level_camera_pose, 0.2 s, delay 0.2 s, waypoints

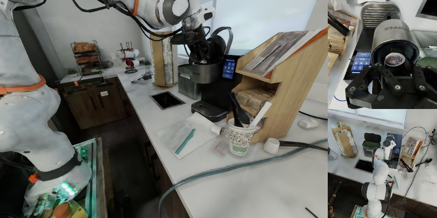R 195 117 679, 40 88 25, -54 0 84, 54. Camera 423, -4 49 87, 100 8 0
R549529420540588525446500584054

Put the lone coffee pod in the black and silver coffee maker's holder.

R544521417540588525446500584072
